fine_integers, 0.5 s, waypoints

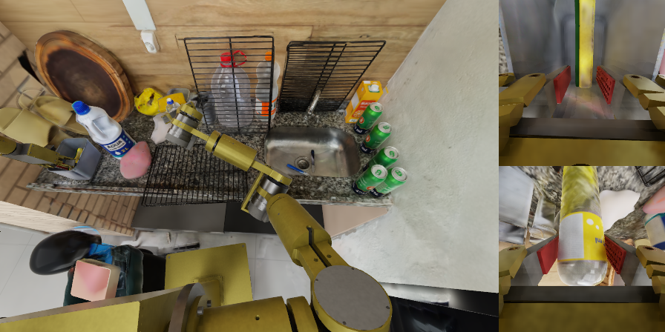R 718 -41 293, 67 37 -65, -48 88 0, 57. L 566 404 215, 19 -3 -98, -12 -99 0, 38. Base. Camera 94 -281 916, 46 -5 -88, -14 -99 -2
71776,-4140,29314,-5701,22194,2671,5739,56605,40358,21530,31067,-1878,3083,3785,0,0,0

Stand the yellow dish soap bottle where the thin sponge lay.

70337,-4863,31614,-5744,22192,2648,5086,56574,40669,23202,31140,-1914,3072,3954,-3,-2,2
